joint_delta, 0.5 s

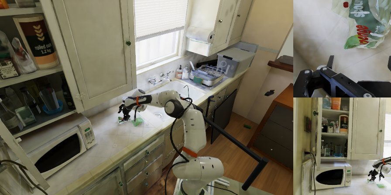R joints -65 48 41 -91 5 148 -100, 700 -348 64, 54 23 -81, -74 59 -32, 89. Camera 57 515 1028, 33 -74 -58, -91 -41 0

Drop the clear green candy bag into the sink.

R501535497512492505464501
